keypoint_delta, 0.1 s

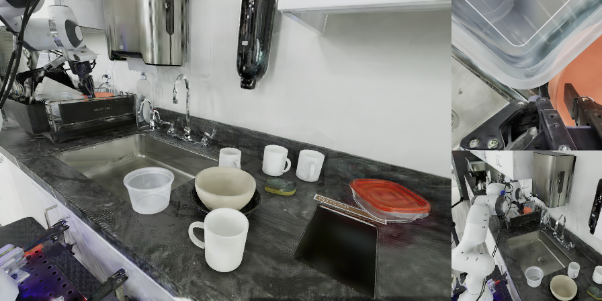R -586 194 1007, 6 97 23, -26 -21 94, 21. Camera 499, 3 37 93, 100 -7 0

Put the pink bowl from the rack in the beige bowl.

R500500500500499504502501496
